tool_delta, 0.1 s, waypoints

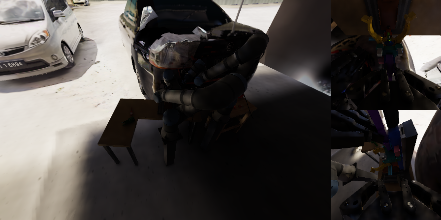R 134 707 983, -60 76 -25, 3 33 95, 42. L 29 638 978, 3 70 71, -100 0 4, 21. Camera 1448, 0 71 70, 100 0 0

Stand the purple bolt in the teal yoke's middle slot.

R500500500501500500501 L502500503499500500480
